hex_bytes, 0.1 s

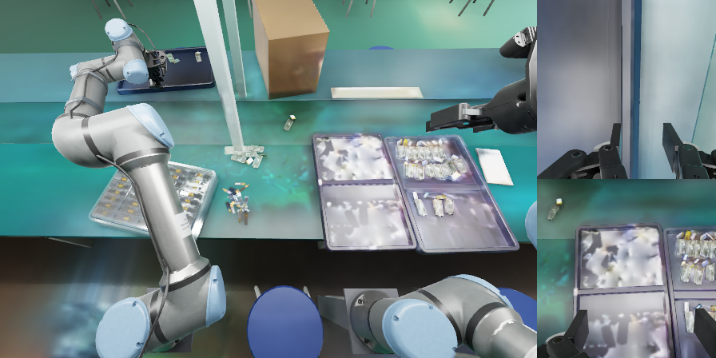R 361 348 290, 0 89 46, 100 1 -1, 88. L -515 703 861, -4 95 32, 11 32 -94, 37. Camera 766, -1 89 45, 100 1 0

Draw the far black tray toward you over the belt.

8008008008008008000008007EB846800800800919
